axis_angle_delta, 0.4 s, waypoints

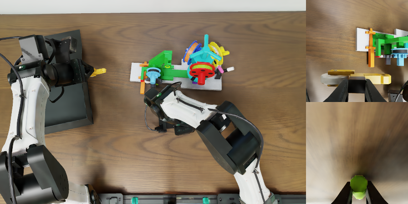R 274 -87 16, 4 -50 -86, 99 10 -1, 15. L 398 251 196, 47 -47 -75, -7 -86 50, 16. Camera 42 40 915, 33 2 -94, 0 -100 -2

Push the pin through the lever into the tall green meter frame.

right position: 1.0 0.8 3.8; rotation: 0.90 -0.43 0.04 4.8; gripper: 0.0
left position: 0.7 -3.0 -0.4; rotation: 0.04 0.98 0.18 0.9; gripper: 0.0
